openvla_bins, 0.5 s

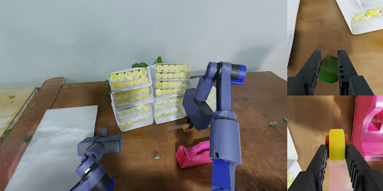R 210 129 620, 0 74 67, 19 66 -72, 19. L -167 196 631, -6 6 100, 100 -5 7, 16. Base. Camera 674, 1 -74 -67

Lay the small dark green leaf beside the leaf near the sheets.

104 137 171 129 127 128 0 23 135 125 128 116 117 38 128 128 128
